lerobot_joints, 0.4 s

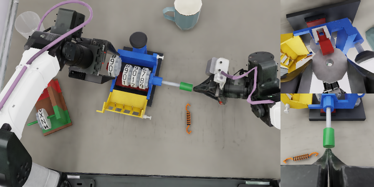R joints 15 87 36 14 -56 -34, 291 -91 86, 21 92 -34, 98 -22 1, 0. L joints -12 95 76 -54 14 -91, 341 153 137, 23 -30 -93, 93 -19 30, 62. Camera 14 6 891, 31 8 -95, 3 -100 -7
{"right_j1.pos": 15.1, "right_j2.pos": 87.0, "right_j3.pos": 35.7, "right_j4.pos": 13.9, "right_j5.pos": -55.7, "right_j6.pos": -34.3, "right_grip.pos": 0, "left_j1.pos": -12.3, "left_j2.pos": 94.5, "left_j3.pos": 76.3, "left_j4.pos": -53.7, "left_j5.pos": 13.9, "left_j6.pos": -91.0, "left_grip.pos": 67}

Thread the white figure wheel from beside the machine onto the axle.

{"right_j1.pos": 15.1, "right_j2.pos": 87.0, "right_j3.pos": 35.7, "right_j4.pos": 13.9, "right_j5.pos": -55.7, "right_j6.pos": -34.3, "right_grip.pos": 0, "left_j1.pos": -13.1, "left_j2.pos": 95.1, "left_j3.pos": 75.2, "left_j4.pos": -51.7, "left_j5.pos": 13.2, "left_j6.pos": -92.0, "left_grip.pos": 55}
